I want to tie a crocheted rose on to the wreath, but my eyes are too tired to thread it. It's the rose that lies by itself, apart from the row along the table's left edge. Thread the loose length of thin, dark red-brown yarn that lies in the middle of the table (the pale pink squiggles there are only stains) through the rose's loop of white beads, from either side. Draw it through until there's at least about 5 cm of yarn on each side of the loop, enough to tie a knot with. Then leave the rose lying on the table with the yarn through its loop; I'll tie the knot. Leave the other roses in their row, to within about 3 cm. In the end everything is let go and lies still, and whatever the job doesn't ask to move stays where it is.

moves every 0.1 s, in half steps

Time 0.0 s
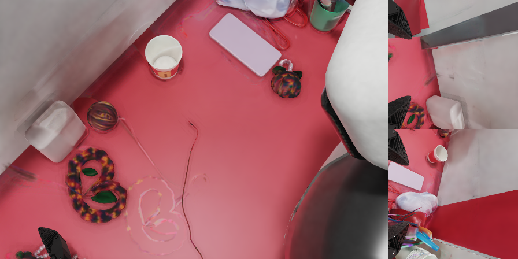C574 R560673371427560532542502591093e655630281 L428704265452557567582502557093e537659190

R496522486495510496500 L529508502494506498500
R491542475491522493500 L559516506488514496500
R487534472491516495500e506490499 L554514510488514496500e494474449
R484532472492514494500e511490509 L554514510488514496500e485470445
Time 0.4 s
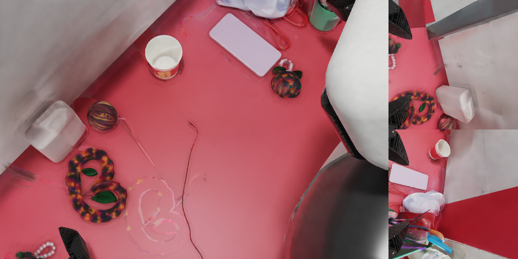C574 R559679369433564538552504585093e654630280 L435706265457562566585503552093e537656185

R491548467490520490500 L566518507485516496500
R482532468491514495500 L557516509489512494500
R482532471491516495500e493514505 L557516509489514494500e488478467
R486542473491522493500e489520507 L564516510485516496500e483474461
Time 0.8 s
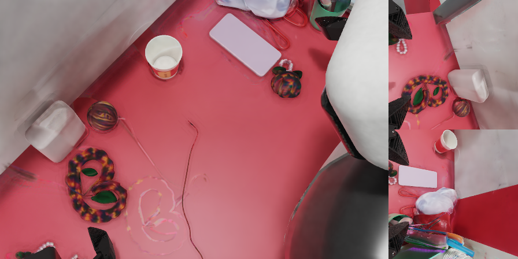C574 R558689363445572543566505575093e652632279 L448710267467570563590505542093e535651177

R484536469491514495500 L553514507488514496500
R484536472491516495500 L555512511491514495500
R488546470489522491500 L566518507487516494500
R483534474490516497500e485522506 L557514509491514495500
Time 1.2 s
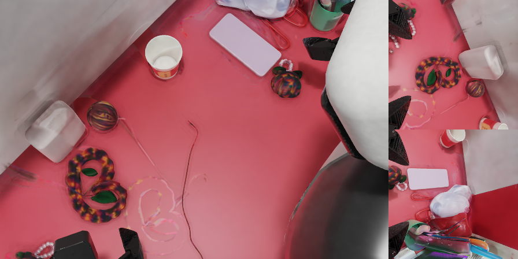C574 R556697357455577545575506565093e645638277 L460713268476576560594504533093e533648173

R481534475491516498500e490516510 L554512510490514497500
R492548471490520490500 L563518507485514496500
R485538470489516494500 L555512511491512495500
R481534475492518497500e474522494 L555512511491514495500
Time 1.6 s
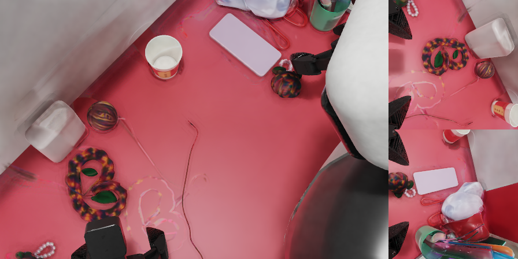C574 R554705352465582546584505554093e640643275 L471716269483582555597504524093e529647171

R488546473491522493500e481520505 L563516507485516496500
R486540469489514494500 L555512511491514495500
R486536476492516494500 L553510514492514497500
R487538474492520494500e484520513 L553514507488514496500
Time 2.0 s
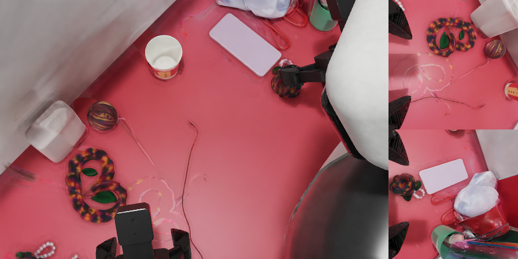C574 R553713348477586545591503541093e636646276 L482720270490587549599503515093e524647171

R485538470491516495500e488518516 L555510511491514495500
R491524483494506498500 L529504508496508499500
R492518488494506498500 L525504507496506499500
R496518489495510496500e496512518 L525506504494506498500
